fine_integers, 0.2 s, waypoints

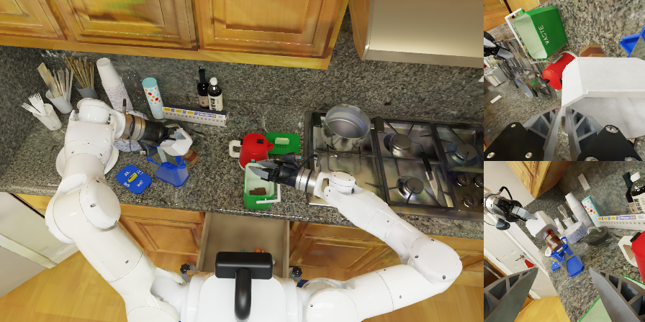R 463 -36 235, 40 90 -16, 71 -41 -57, 59. L 525 222 298, 31 -69 -65, 36 72 -60, 3. Camera -104 6 1113, 55 1 -83, 3 -100 1
46274,-3553,23542,-17723,-4991,-9928,5948,52473,22246,29785,3092,24939,-9933,275

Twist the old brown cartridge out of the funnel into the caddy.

45390,-3535,22379,-16292,-5133,-9231,5957,51924,20840,29055,2276,24452,-11938,0
